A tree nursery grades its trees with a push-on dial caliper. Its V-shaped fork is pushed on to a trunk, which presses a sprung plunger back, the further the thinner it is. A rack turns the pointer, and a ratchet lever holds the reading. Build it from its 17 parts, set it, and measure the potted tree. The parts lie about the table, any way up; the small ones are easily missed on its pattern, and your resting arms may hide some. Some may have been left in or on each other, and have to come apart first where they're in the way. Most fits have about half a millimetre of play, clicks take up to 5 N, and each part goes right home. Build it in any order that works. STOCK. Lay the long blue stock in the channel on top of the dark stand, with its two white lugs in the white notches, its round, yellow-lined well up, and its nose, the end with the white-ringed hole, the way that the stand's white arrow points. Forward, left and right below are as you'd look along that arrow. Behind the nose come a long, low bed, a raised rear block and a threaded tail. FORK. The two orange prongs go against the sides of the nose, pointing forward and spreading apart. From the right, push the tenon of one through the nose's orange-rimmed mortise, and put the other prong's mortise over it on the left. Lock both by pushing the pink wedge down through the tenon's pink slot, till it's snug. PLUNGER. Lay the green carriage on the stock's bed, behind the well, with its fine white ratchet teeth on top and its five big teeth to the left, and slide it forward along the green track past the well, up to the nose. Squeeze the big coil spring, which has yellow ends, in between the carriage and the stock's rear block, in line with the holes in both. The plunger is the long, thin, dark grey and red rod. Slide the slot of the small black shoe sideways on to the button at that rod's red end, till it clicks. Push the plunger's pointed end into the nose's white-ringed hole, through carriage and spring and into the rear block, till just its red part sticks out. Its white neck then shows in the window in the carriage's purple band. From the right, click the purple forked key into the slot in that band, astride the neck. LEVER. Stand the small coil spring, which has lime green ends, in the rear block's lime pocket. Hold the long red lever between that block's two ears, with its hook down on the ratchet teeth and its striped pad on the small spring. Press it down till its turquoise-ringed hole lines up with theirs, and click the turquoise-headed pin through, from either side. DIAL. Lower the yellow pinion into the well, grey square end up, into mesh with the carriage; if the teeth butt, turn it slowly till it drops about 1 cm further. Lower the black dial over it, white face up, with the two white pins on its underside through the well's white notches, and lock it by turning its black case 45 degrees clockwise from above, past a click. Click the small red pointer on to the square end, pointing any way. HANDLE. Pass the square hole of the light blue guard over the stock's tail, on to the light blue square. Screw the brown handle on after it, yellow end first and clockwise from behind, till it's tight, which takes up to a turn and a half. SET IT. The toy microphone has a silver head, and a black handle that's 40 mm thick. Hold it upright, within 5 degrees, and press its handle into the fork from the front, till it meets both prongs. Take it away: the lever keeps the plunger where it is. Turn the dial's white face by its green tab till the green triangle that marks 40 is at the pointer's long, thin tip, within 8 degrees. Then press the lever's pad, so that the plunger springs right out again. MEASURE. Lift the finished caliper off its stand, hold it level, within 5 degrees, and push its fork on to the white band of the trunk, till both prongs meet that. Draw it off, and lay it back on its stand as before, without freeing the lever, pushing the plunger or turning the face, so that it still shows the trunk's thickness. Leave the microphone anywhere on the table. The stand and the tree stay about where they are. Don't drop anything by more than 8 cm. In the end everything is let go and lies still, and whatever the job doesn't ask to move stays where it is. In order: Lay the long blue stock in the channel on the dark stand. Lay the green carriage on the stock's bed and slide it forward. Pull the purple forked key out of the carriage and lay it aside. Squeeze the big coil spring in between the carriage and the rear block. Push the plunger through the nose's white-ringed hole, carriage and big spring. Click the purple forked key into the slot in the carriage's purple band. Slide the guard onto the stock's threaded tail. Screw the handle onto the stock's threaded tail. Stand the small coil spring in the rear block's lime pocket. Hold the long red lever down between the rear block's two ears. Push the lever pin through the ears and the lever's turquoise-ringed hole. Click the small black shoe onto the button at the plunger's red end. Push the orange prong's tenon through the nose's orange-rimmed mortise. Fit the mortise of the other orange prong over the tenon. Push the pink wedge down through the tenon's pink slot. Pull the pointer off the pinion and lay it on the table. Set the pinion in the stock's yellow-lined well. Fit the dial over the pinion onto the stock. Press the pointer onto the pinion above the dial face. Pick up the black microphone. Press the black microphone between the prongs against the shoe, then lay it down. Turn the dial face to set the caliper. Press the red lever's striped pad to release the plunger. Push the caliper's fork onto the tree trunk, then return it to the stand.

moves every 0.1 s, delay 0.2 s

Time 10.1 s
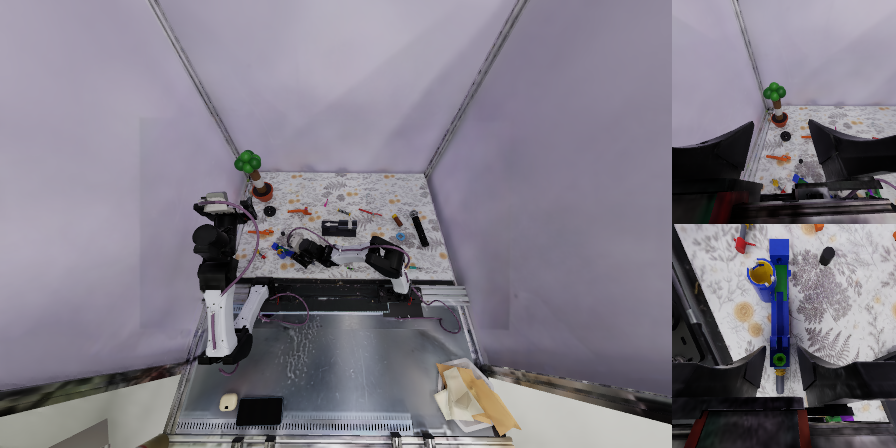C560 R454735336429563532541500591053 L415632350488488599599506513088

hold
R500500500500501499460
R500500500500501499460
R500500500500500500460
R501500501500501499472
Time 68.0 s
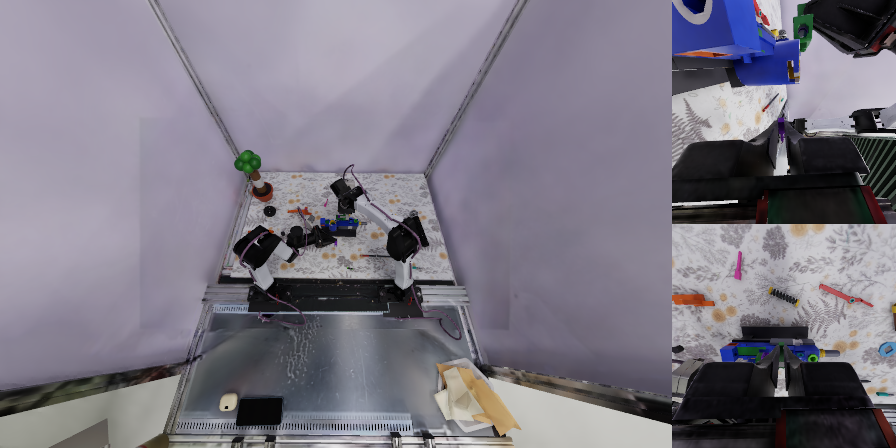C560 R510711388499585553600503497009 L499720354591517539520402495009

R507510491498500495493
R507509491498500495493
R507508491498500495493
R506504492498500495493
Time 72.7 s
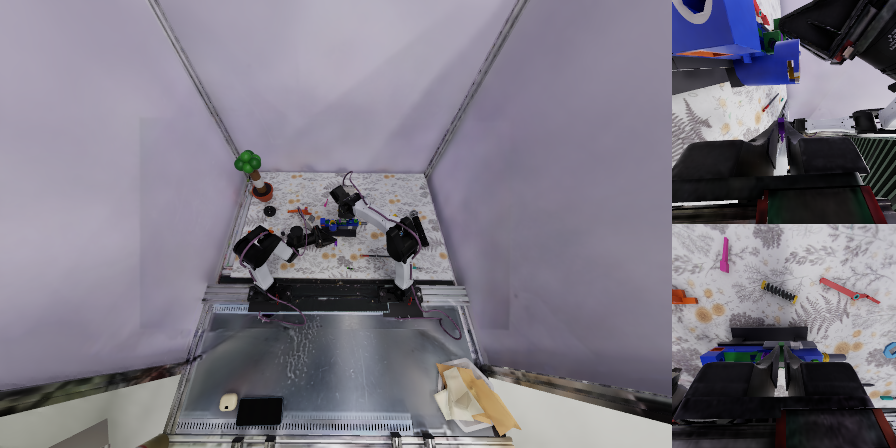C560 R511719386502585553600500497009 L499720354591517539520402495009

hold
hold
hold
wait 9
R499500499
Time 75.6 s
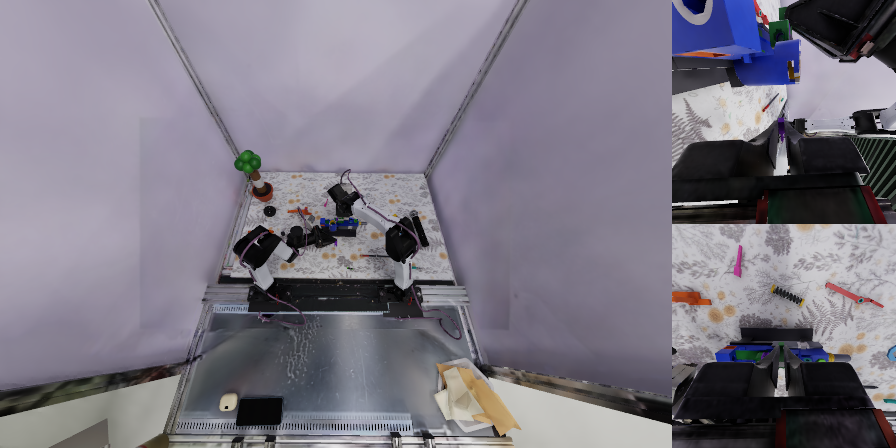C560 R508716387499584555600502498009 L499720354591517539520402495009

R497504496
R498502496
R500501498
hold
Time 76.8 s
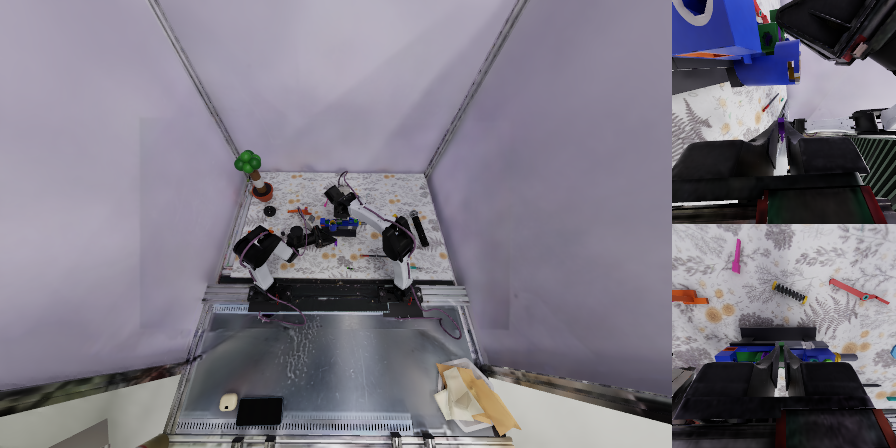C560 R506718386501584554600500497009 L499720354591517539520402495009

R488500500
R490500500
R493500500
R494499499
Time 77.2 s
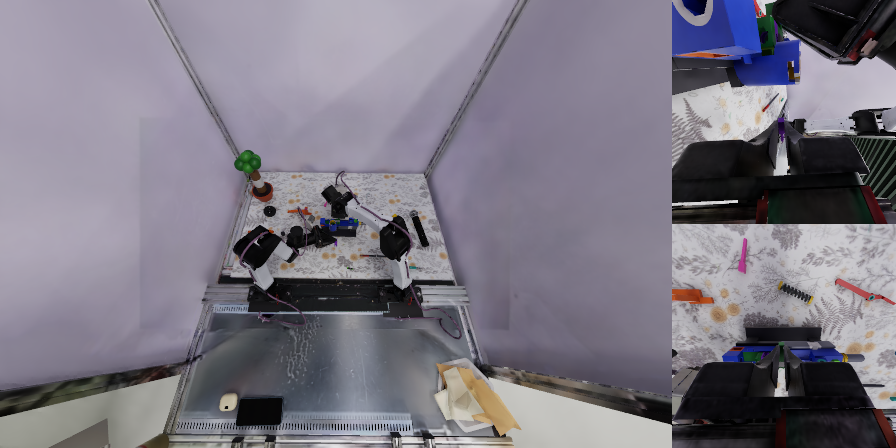C560 R503719387501585553600500497009 L499720354591517539520402495009

R496498500
R496498500
R496498500
R496498500
R497498500
R498498500
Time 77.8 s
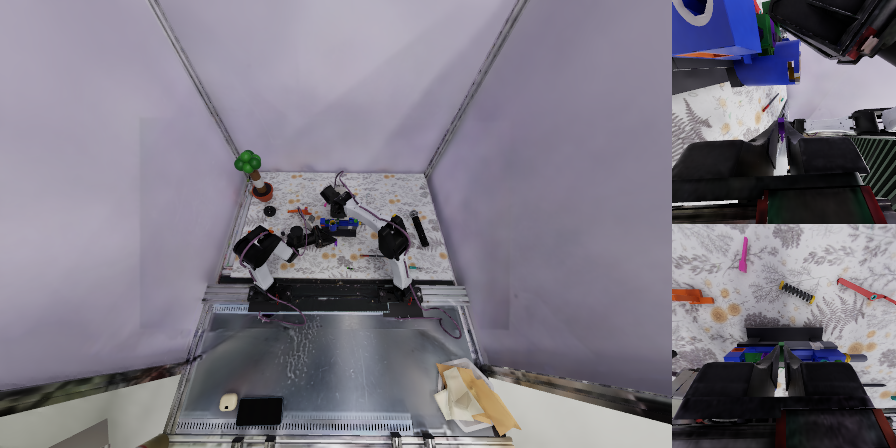C560 R502719387502585553600500497009 L499720354591517539520402495009

R498498500
R499498500
R499498500
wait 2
R498499499
R498499499
R495499499
R493499499
R491500499
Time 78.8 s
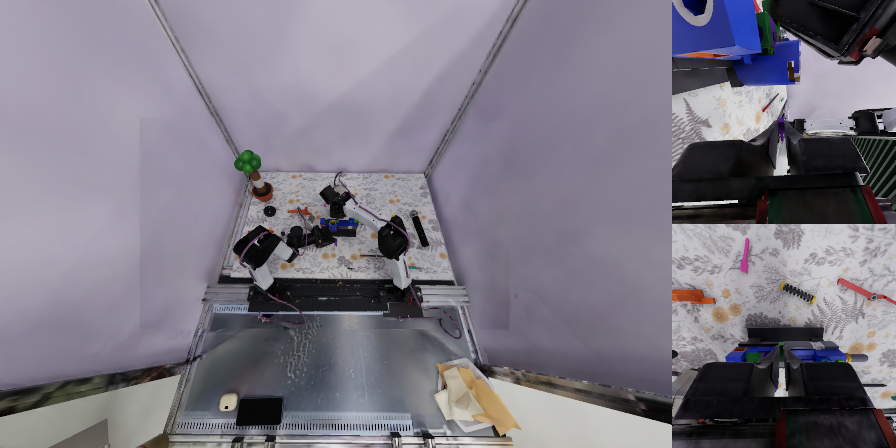C560 R501719387502585553600500497009 L499720354591517539520402495009

R490500499
R489500500
R489500500
R489500500
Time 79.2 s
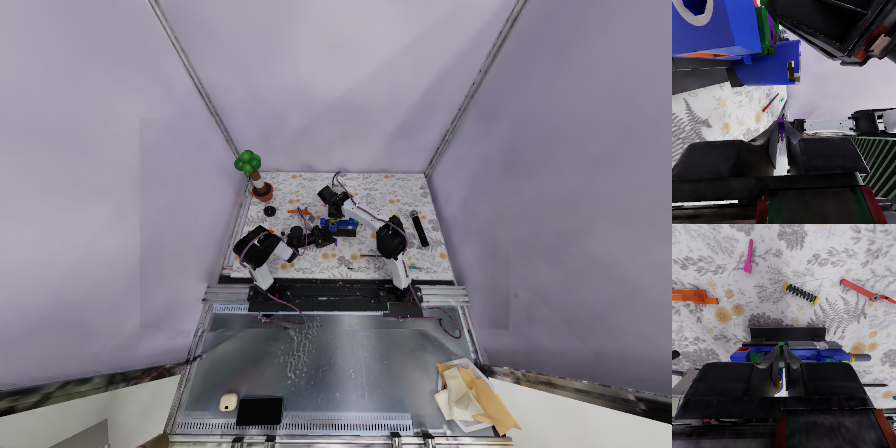C560 R499719387502584554600499497009 L499720354591517539520402495009

R493500500
R497500500
hold
hold
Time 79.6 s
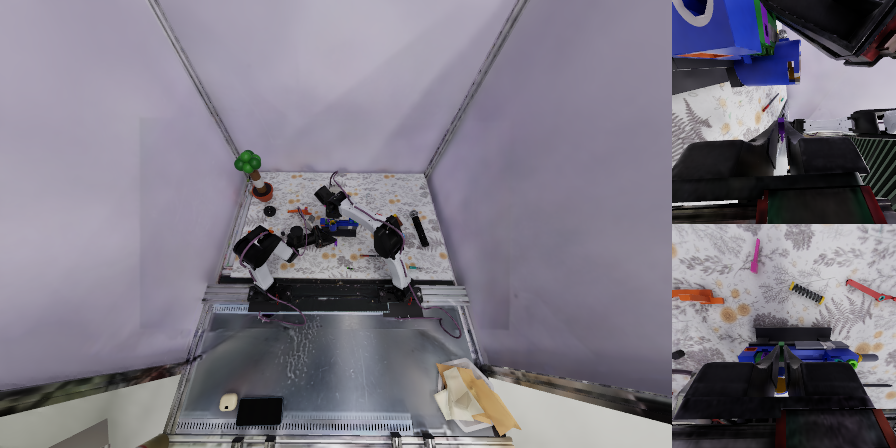C560 R496719387502584554600500497009 L499720354591517539520402495009

R501500499498500501514
R502501498498500500510
R504495496497500499508
R508489497498501497500
R507478503501501498500
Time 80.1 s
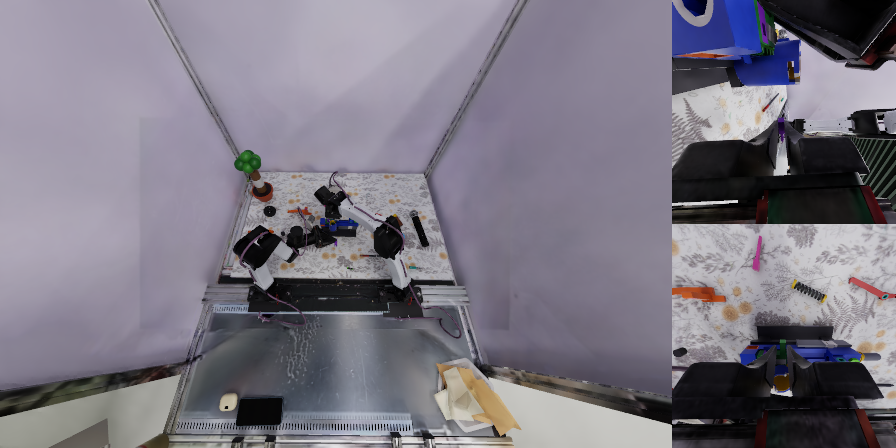C560 R495718386500585553600501498019 L499720354591517539520402495009

R505472507502501499500
R506481506
R508492505501501497500
R510504502499501495500
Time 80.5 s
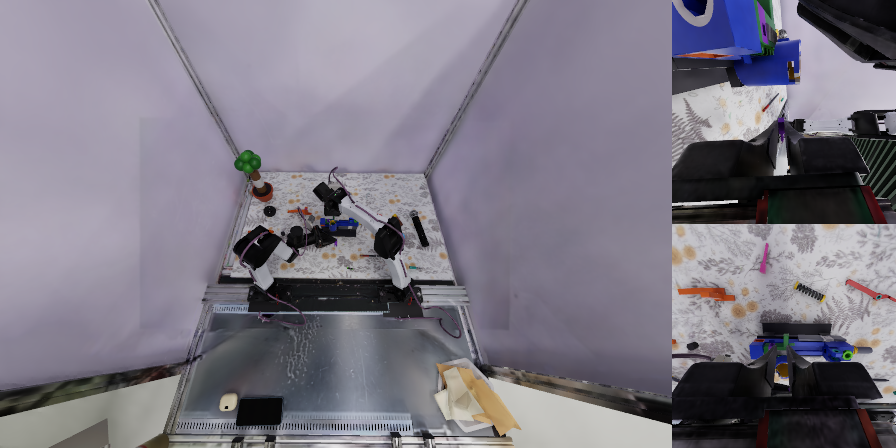C560 R494710386498584554600503498018 L499720354591517539520402495009

R511508502499501495500
R510507503500501496500
R509505505500501497500
R509504505500501497500
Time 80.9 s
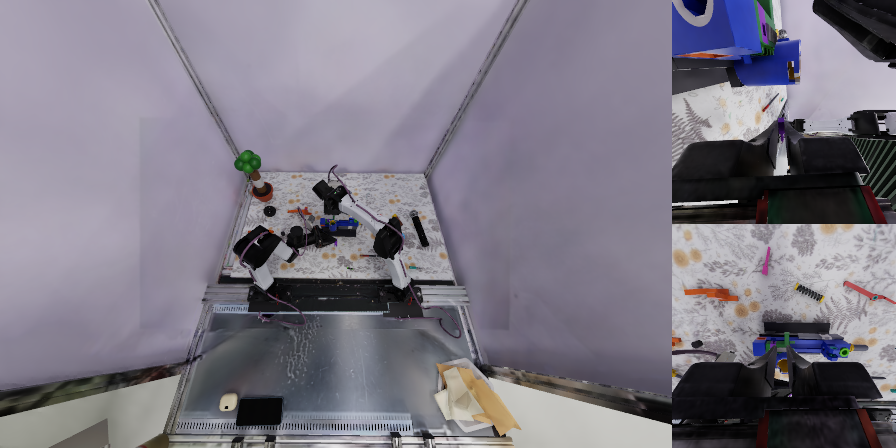C560 R494709385498585553600503499018 L499720354591517539520402495009

R508504504501501497500
R506504503501501497500
R506504503
R504502503
R503501503
R502501502
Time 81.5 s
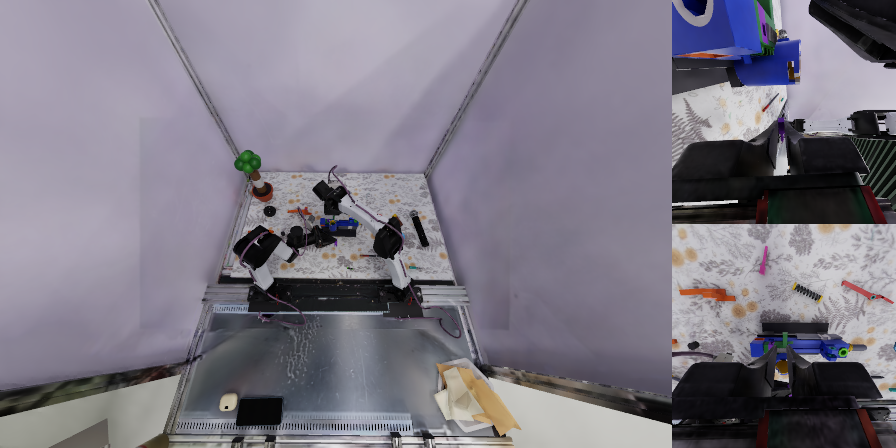C560 R495710385500584553600501498018 L499720354591517539520402495009

R501500502
hold
hold
hold
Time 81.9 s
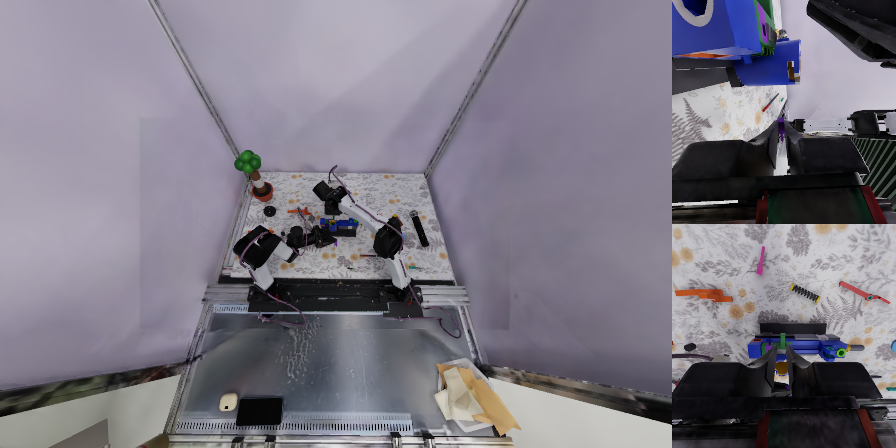C560 R496710386502584554600500498018 L499720354591517539520402495009

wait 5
R501499502499495500507
R502498504498490499507
R503498505497485499506
R501498503496482499500
R502497503495477500508
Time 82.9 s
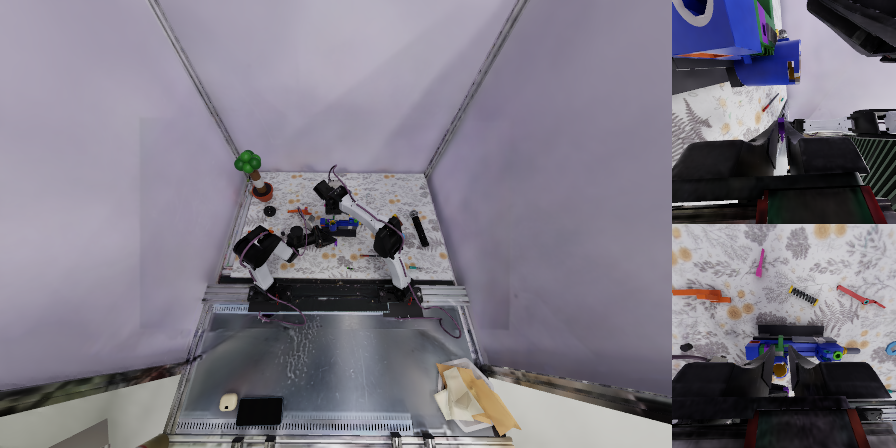C560 R497710387501584554600498501024 L499720354591517539520402495009

R504496503495474500508
R507495505494471500513
R509495506494470500508
R509494505494469500513
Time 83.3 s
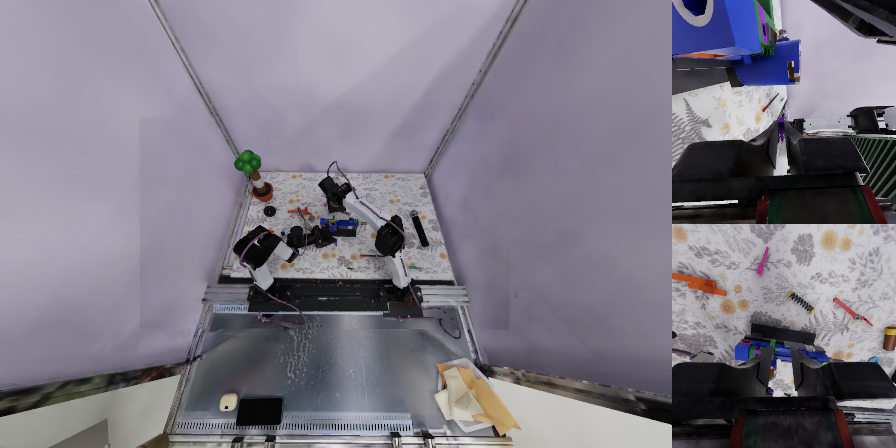C560 R499710390496586551599495516032 L499720354591517539520402495009

R506494505495468501509
R505496506495467501509
R504499506495467501500
R506506505494467500500
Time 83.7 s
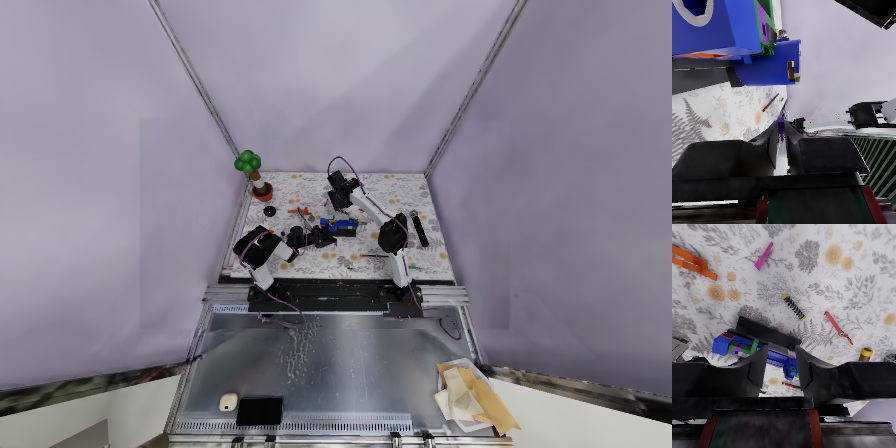C560 R506711394486589544590493542047 L499720354591517539520402495009

R507510503493467499500
R507512502493468499500
R507513502493468500500
R506514501493468501500
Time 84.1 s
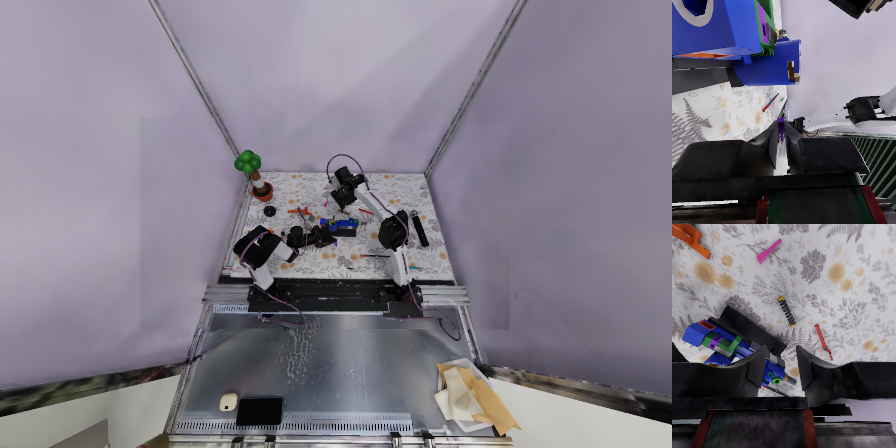C560 R511714399479591536576492565050 L499720354591517539520402495009

R506514500493469501500
R503513504495473502500
R499511505496477503500
R495506502497483504500
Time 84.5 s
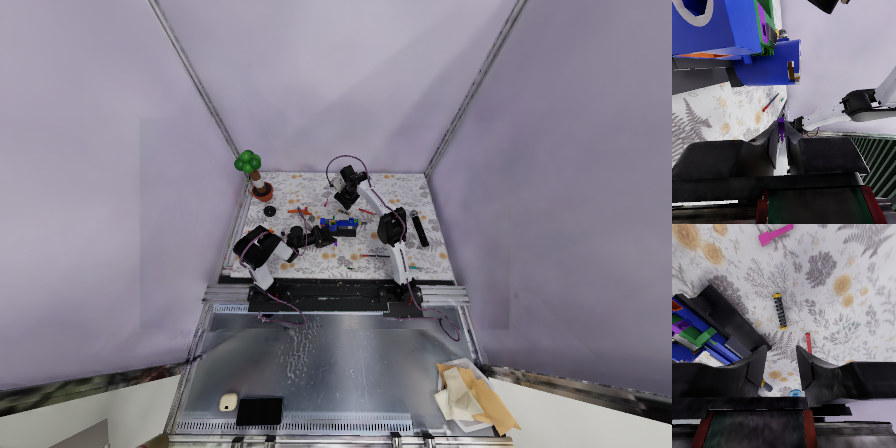C560 R516720403475593525557493582050 L499720354591517539520402495009

R493505497496488504500
R493505493496492504500
R492504492496495505500
R492505493496496505500
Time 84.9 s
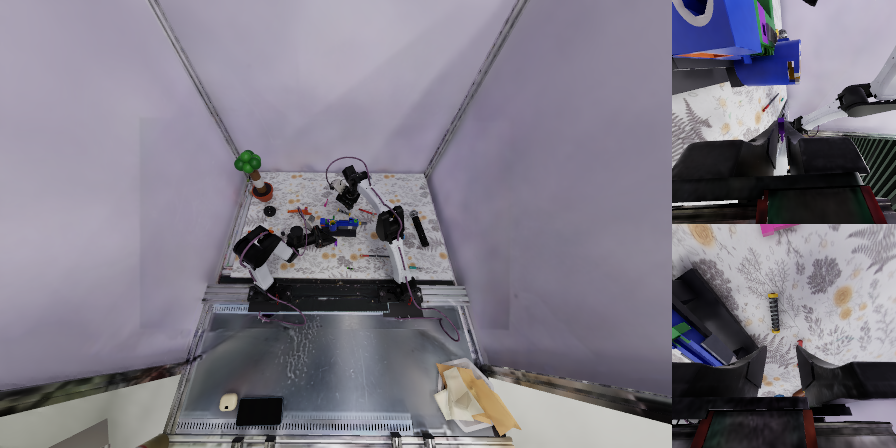C560 R518725406473594520545493589050 L499720354591517539520402495009

R493508493495497505500
R493510493495498505500
R493512493495498505500
R493511493495498504500
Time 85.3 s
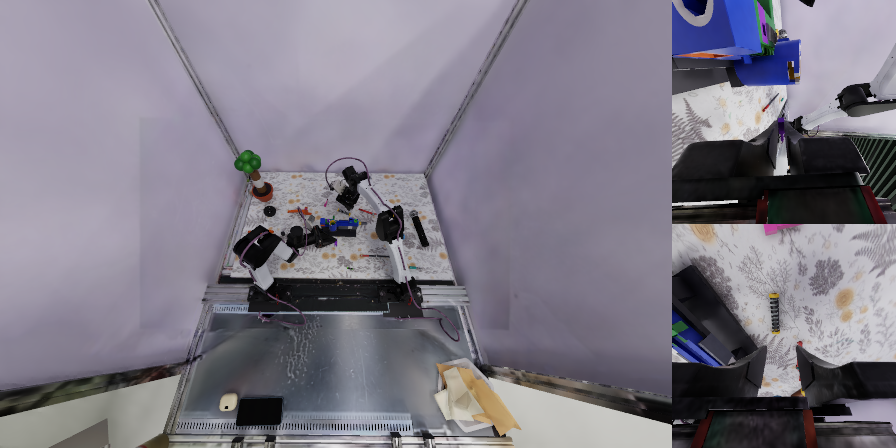C560 R518726407473594519543494590050 L499720354591517539520402495009

R492507494496498505500
R491504494496498505500
R492502494497498505500
R492501493497498505500
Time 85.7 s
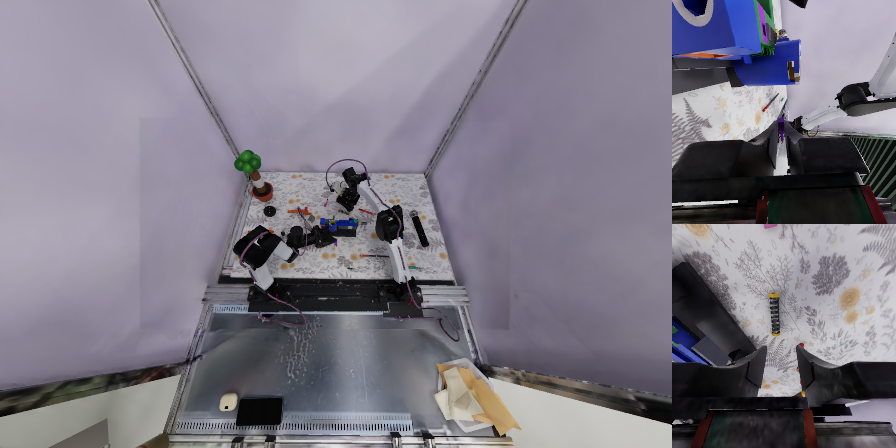C560 R518728406473595518543495590050 L499720354591517539520402495009

R492501493497498505500
R493500493497499504500
R494498496498499503500
R496497497
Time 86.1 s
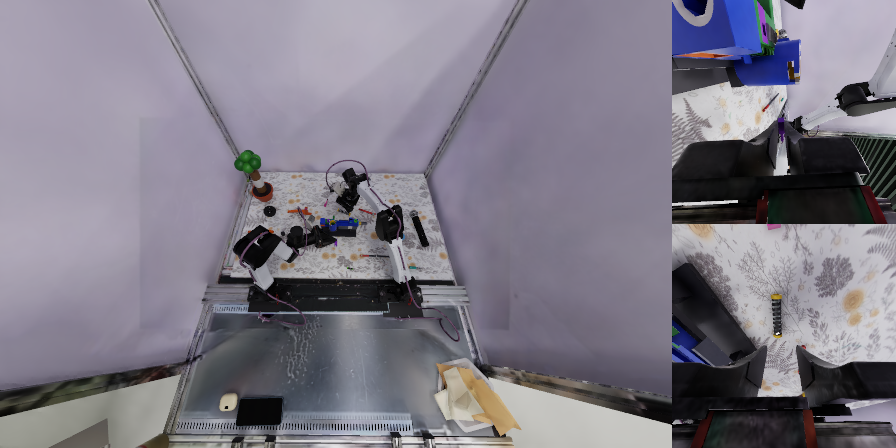C560 R517729406471594516542497591050 L499720354591517539520402495009

R498497498
R499497499
R500498499
R500498499
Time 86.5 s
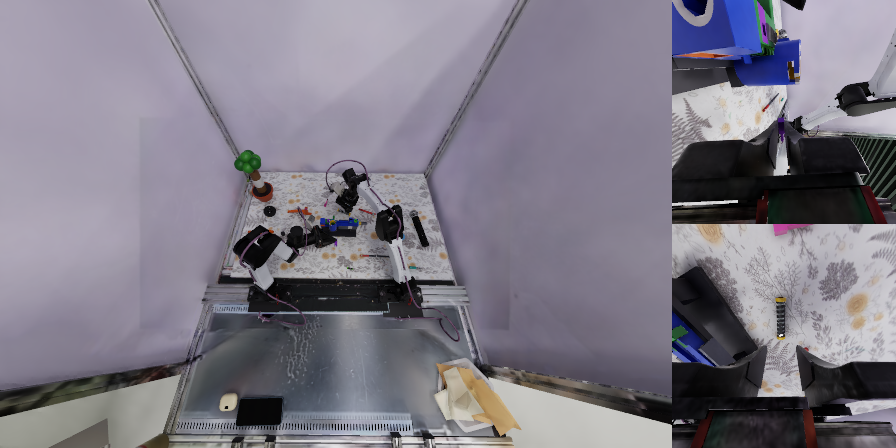C560 R516729405469594515541499591050 L499720354591517539520402495009

R500498499
R500498500
R501498500
R501498500
R500498501
R500498501
R500498501
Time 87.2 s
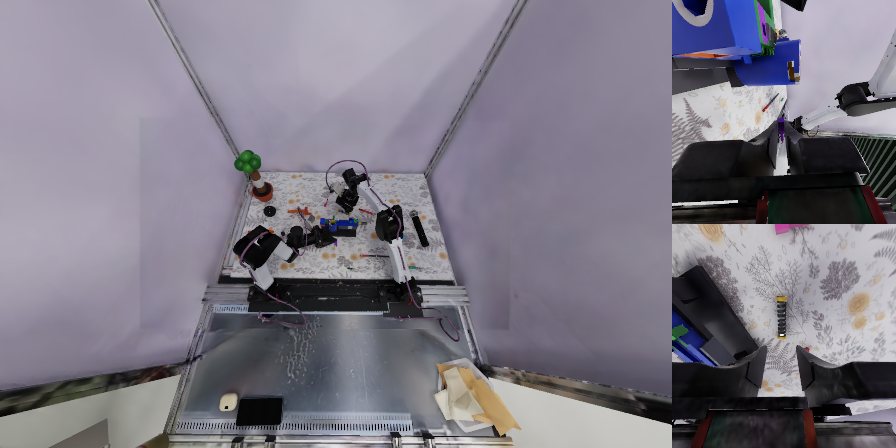C560 R516729405469594514541500591050 L499720354591517539520402495009

hold
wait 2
R498506503500501501492
R495513506501501502492
R494520505500501502490
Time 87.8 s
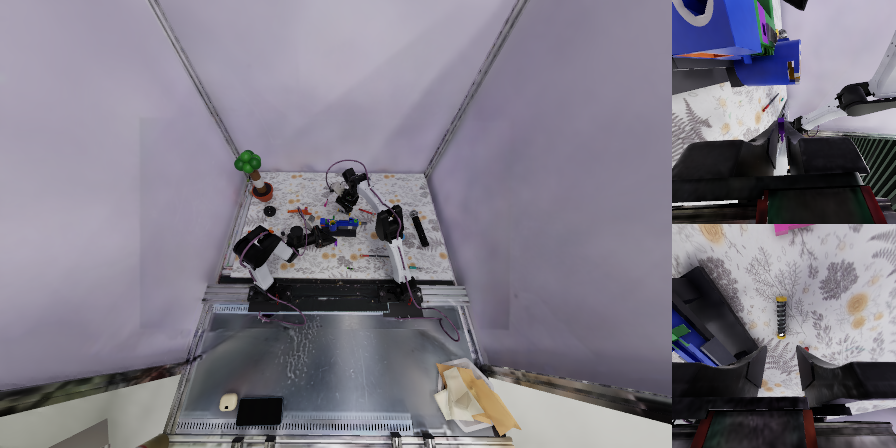C560 R516729405469594515541499591049 L499720354591517539520402495009

R492526504499501502495
R494527501498501502500
R495528500497501501500
R496527499497501501500
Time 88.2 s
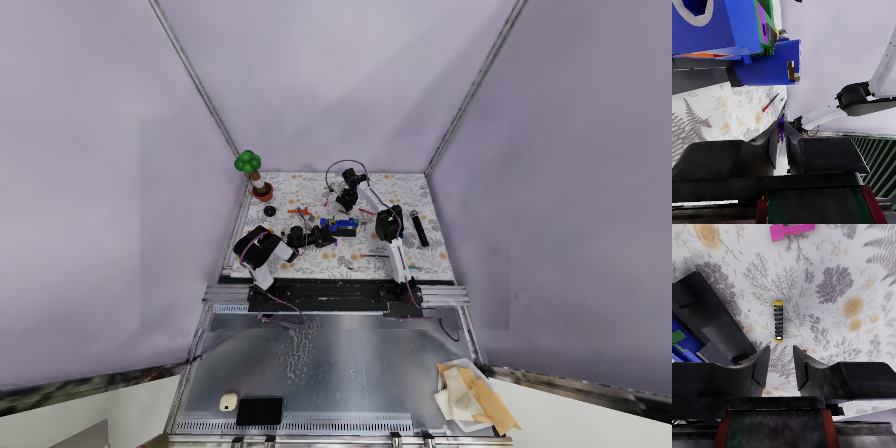C560 R515730406468593517542498591039 L499720354591517539520402495009

R495523500
R496524499
R496523498497501501500
R496524496497501501500
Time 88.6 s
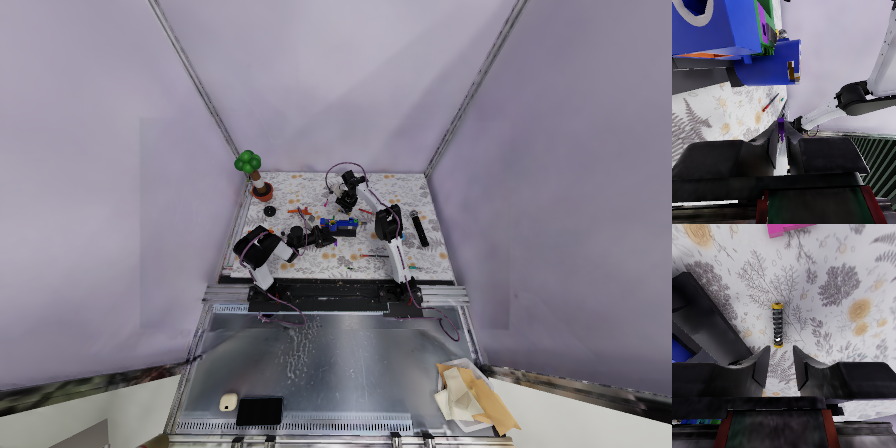C560 R515734407468593516542499591039 L499720354591517539520402495009

R496525496496500501500
R496523495496500501500
R496519496497500501500
R496515496
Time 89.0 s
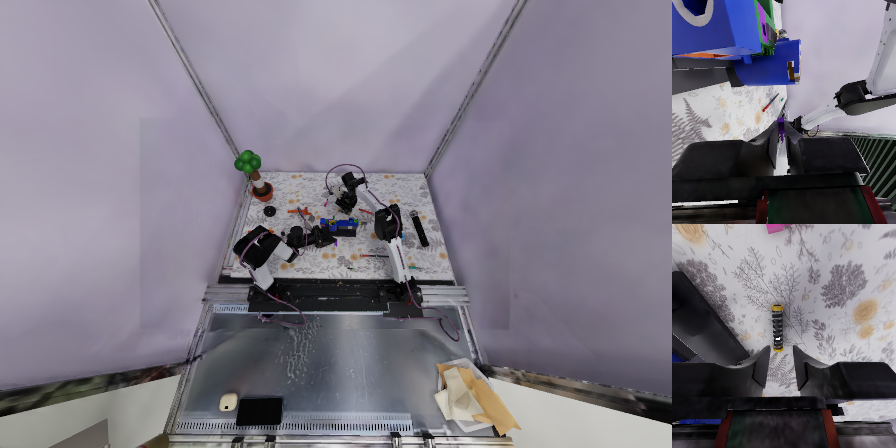C560 R515737407468594515542499591039 L499720354591517539520402495009

R496513496
R496512496
R496512496
R496511496
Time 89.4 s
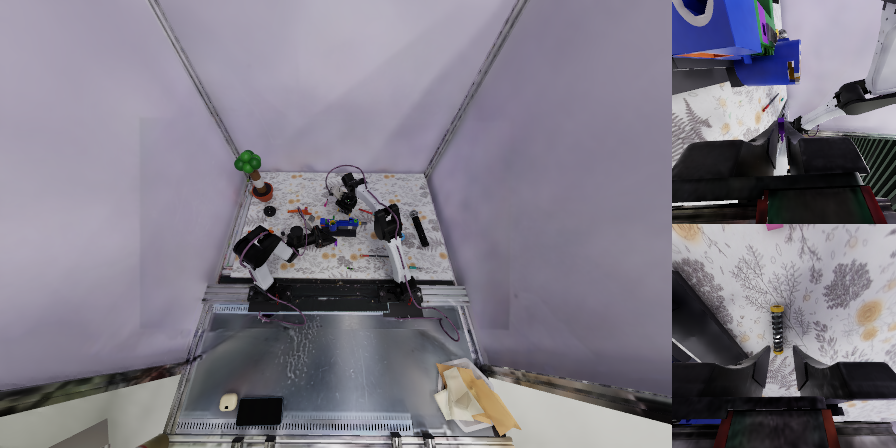C560 R515739407469594515542500591039 L499720354591517539520402495009

R496508497
R497505498
R498502499
hold
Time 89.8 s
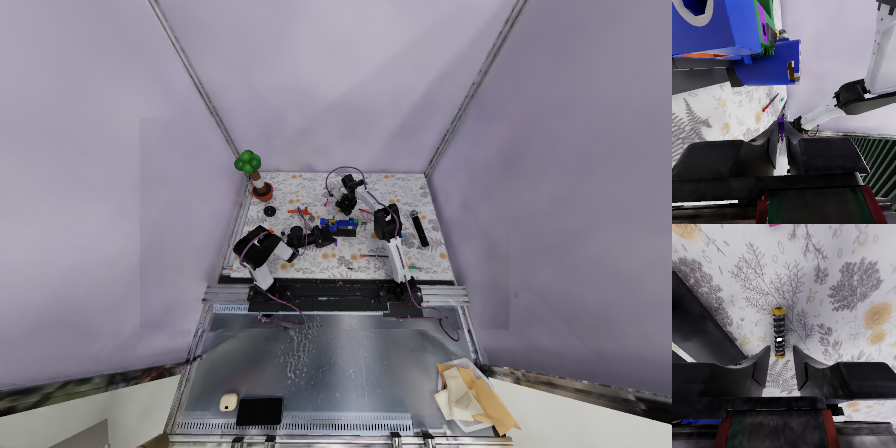C560 R514741406468594514542501591039 L499720354591517539520402495009

hold
hold
hold
R500500500500500500462
R500500500500500500462
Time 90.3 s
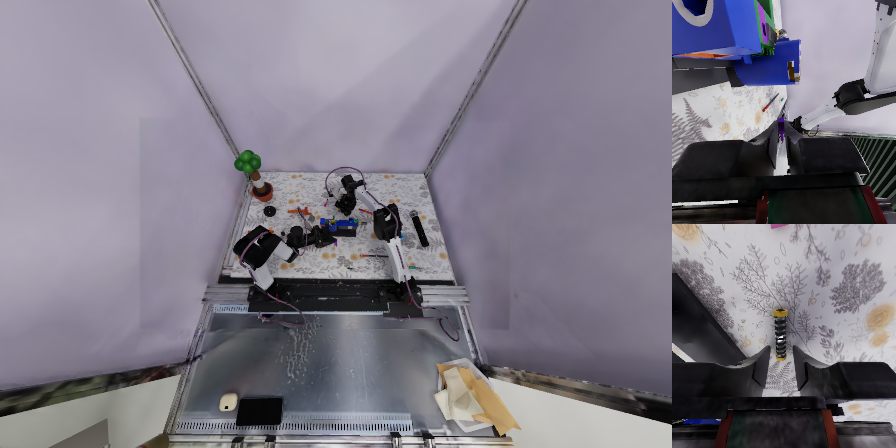C560 R514741406467594513542502591039 L499720354591517539520402495009

R500500500500500500476
R500500500500500500486
R500500500500500500486
R500500500500500500486
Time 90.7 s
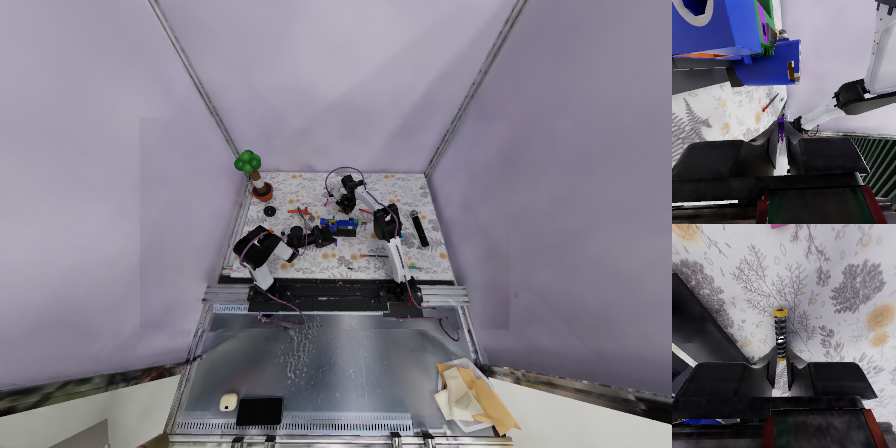C560 R514741406467594513542502591015 L499720354591517539520402495009

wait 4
R504492494497500498490 L499508503498498505492
R507485489495500497490 L497516506496496510492
R508470488494500497490 L496522509494494515492
R507457489495500498490 L496523513495492517492
R506463493497500498490 L498515512498494513492
R504461490498499499490 L503503515501494512492
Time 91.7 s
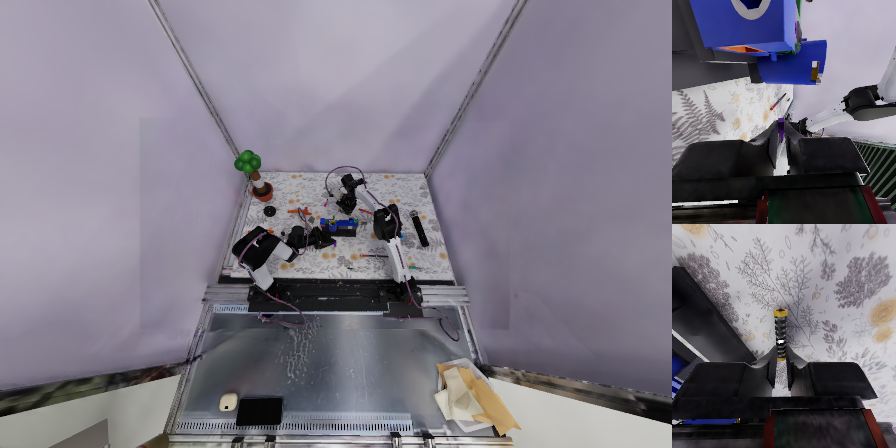C560 R515738404469594510542504590015 L498725354588527540529404502009

R503462487498497499490 L508492519504495511492
R502462488499496499490 L511483520506495509492
R499464490501489500490 L508485516506496507492
R499472488502482501490 L501496509503497505492
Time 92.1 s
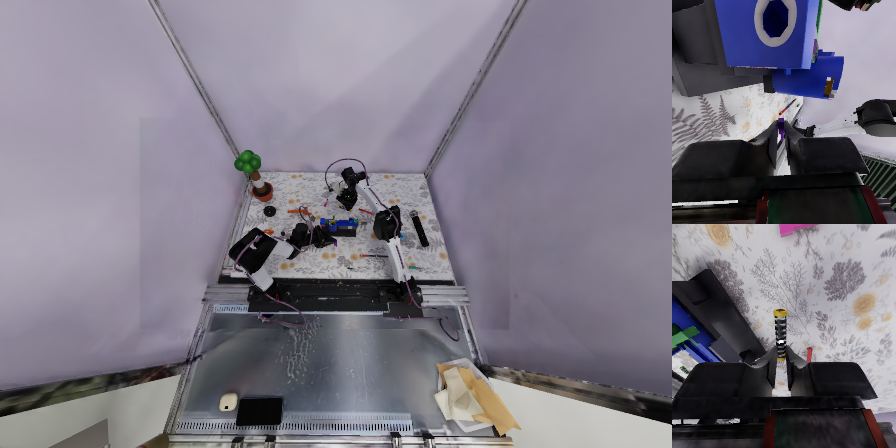C560 R515727404468594511542504591015 L499727358583537543539408504009

R501482485501476500490 L498503504501498505492
R503487483501473499490 L499501504502499503492
R502485482502472499490 L500498505502499502492
R501482483503471500490 L500496505503499501492
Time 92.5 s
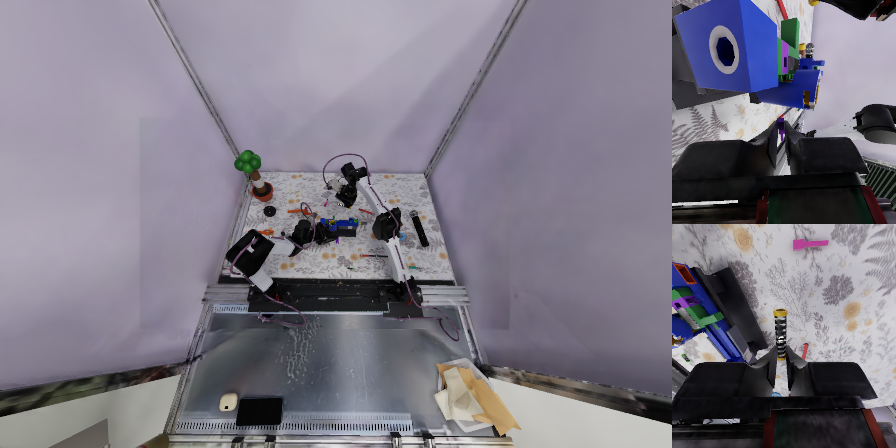C560 R514720402466594508530503595015 L500725360580539545542410503009

R500480481503470501490 L501495505
R501479479504470502490 L501494504
R502477478504470502490 L501494502
R503475475504470502490 L501495501
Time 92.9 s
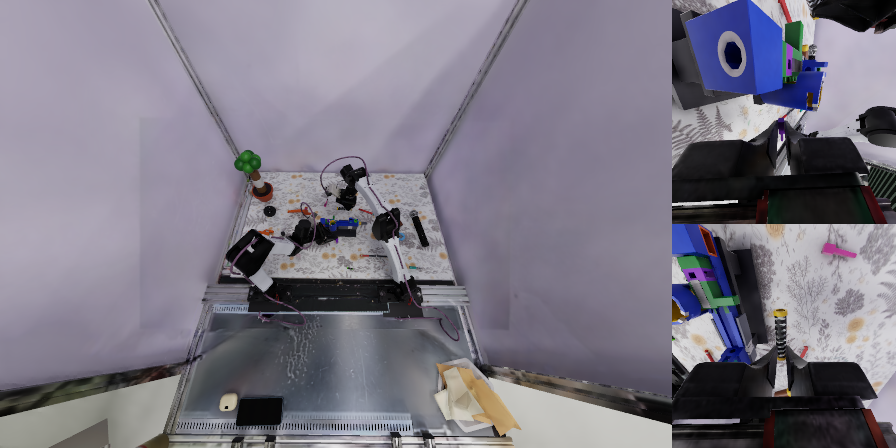C560 R514720398466594499506503600015 L500726361579540546544410503009

R501470476505471503490 L501497500
R502470476505472503490
R502473480504478503490
R502476483504481502490
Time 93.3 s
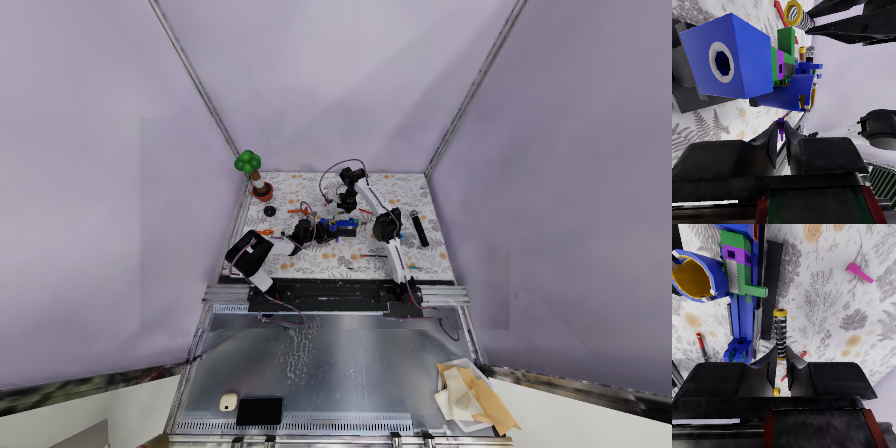C560 R513720393467594491481503598015 L500724361579539547544410501009

R501479484504483502490
R502483485503486502490
R503485486502490502490
R503485490502493502490
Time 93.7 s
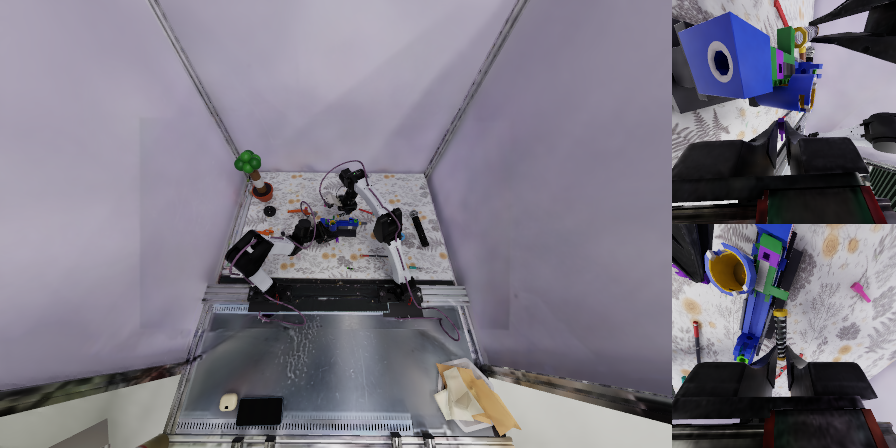C560 R513719390468594487466501594015 L500724361579539547544410501009

R503486492502496502490
R501485495503496503490
R501483496503497503490
R501482496503497503490
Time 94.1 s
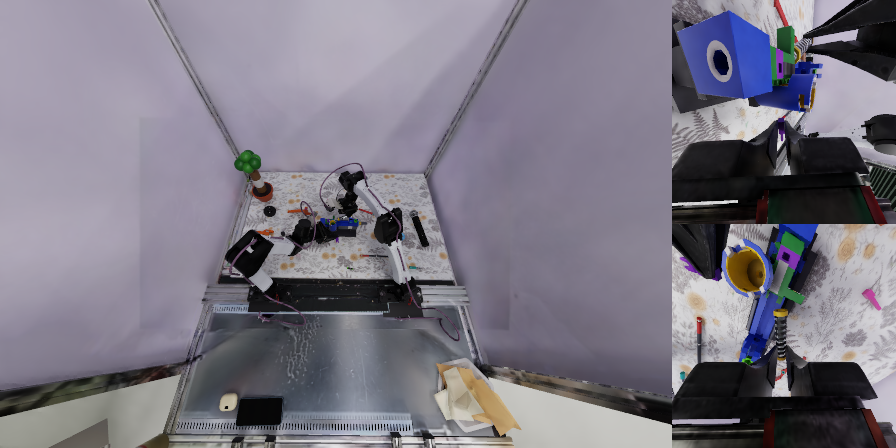C560 R514721387470594484461503592015 L500724361579539547544410501009

R501482496503497503490
R501482496503497503490
R501482496503497503490
R501483497503498502490
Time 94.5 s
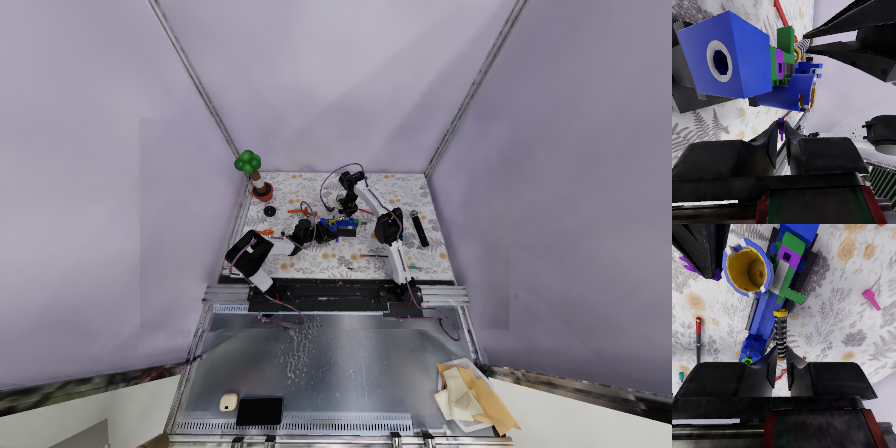C560 R514721387470594484461503592015 L500724361579539547544410501009

R501487497
R501494497
R502501497
R502504498
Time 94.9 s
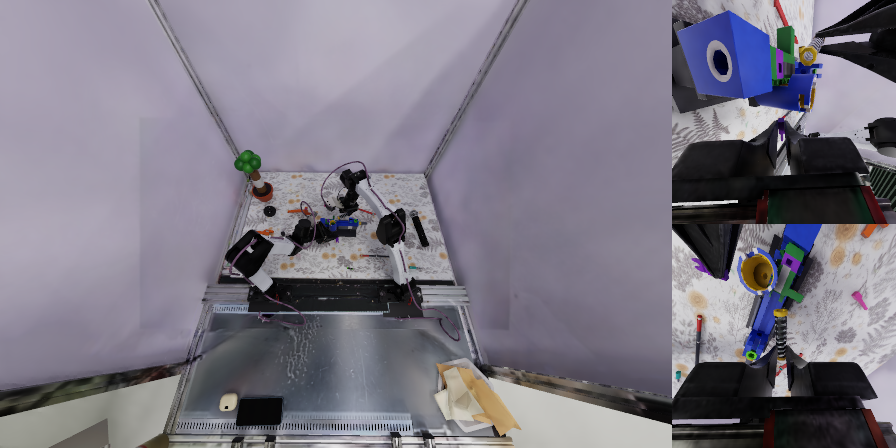C560 R514716387467594487459498591015 L500724361579539547544410501009

R501504498
R500503500
R500503500
R500503500
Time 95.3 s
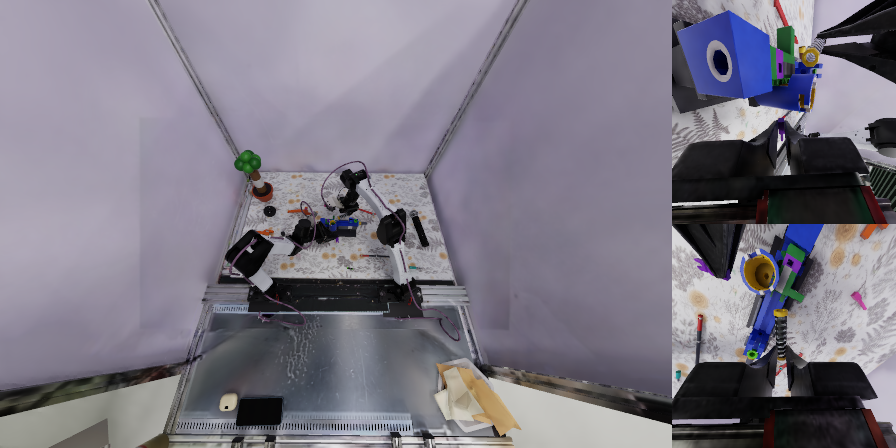C560 R514715386467594487459498591015 L500724361579539547544410501009

R500503500
R500502500
R500502500
R500502500
R498504501
R497505500
R495507499
R495508498
R495510497
R495510498
R495507499
R495506499501501501490
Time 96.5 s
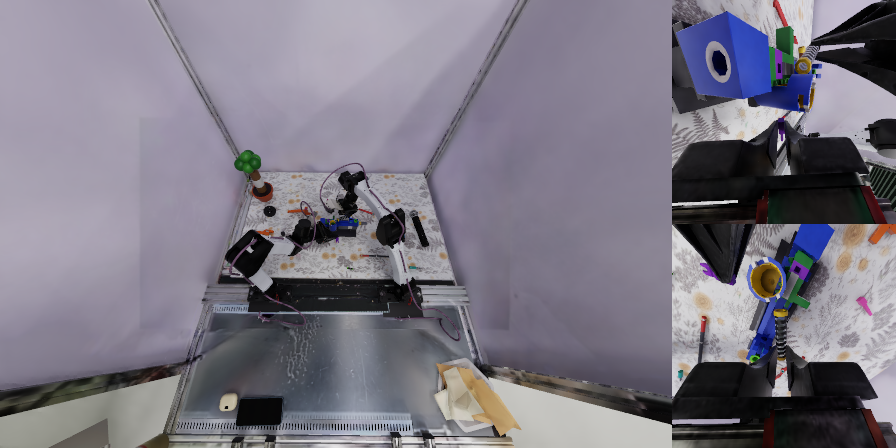C560 R513717384469594484457501590015 L500724361579539547544410501009

R496502500
R497497501
R498495501
R498494501
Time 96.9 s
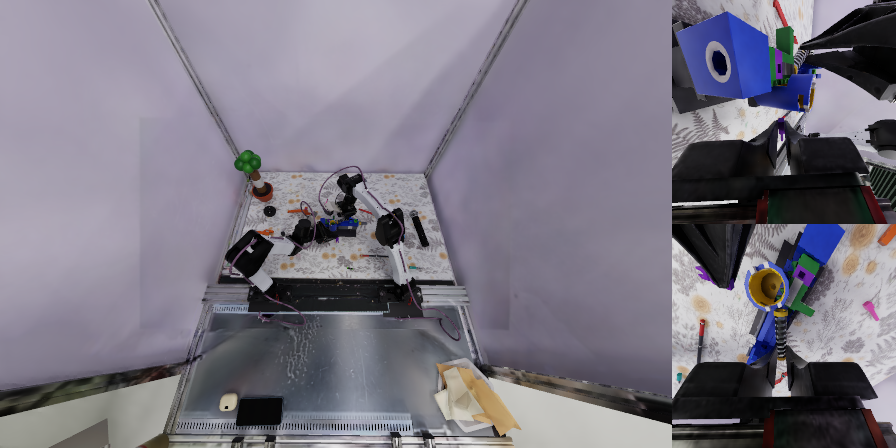C560 R512721383470594483457502590015 L500724361579539547544410501009

R498494501
R498494501
R498495501
R499495501
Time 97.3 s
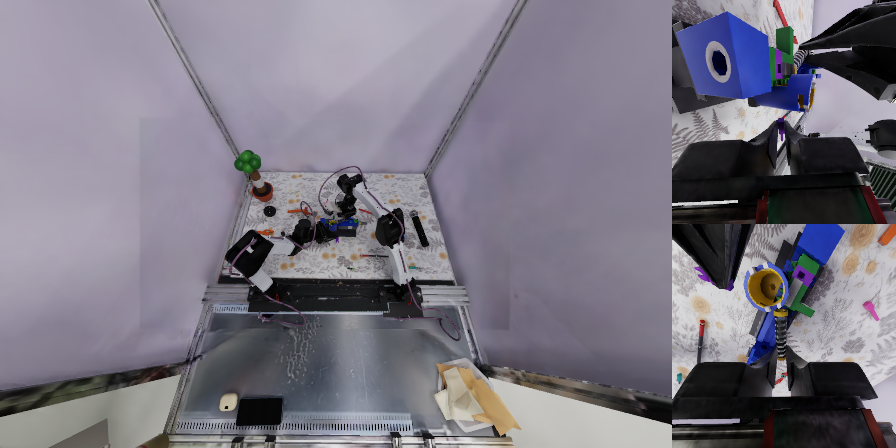C560 R512721383469594484457502590015 L500724361579539547544410501009

R499496501
R500498501
hold
hold
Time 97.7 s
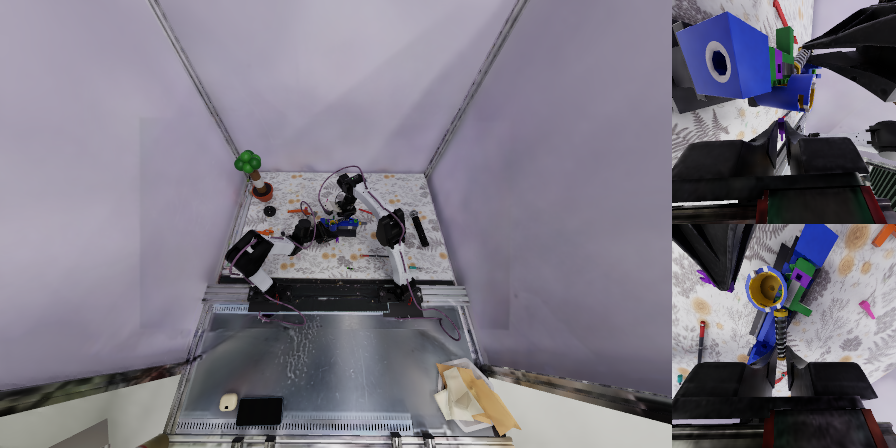C560 R511720383469594485458500591015 L500724361579539547544410501009

hold
R498500500500501500490
R497500500500502500490
R495500499
R494500498500502501490
R493500498
R493500497500502501490
